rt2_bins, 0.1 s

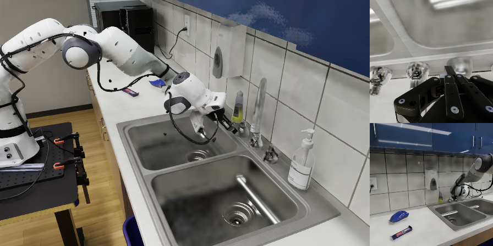R 844 -220 55, 66 -10 -75, 16 99 0, 1. Camera 269 -1143 701, 31 81 -50, 93 -36 0

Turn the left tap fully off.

0 129 134 127 128 128 128 254
